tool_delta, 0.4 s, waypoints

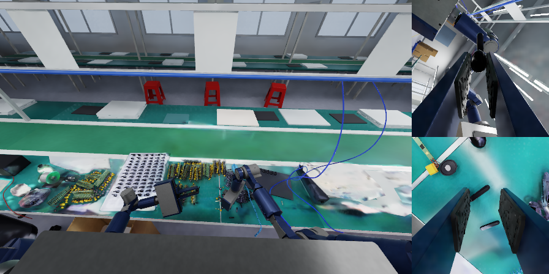R 148 820 348, 1 100 0, 64 0 77, 28. L -43 605 319, 96 -26 12, -28 -73 62, 14. Base. Camera 848, 0 66 75, 100 -1 0

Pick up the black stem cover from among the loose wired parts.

R505502499500500553490 L500500500500500500495 B500500500
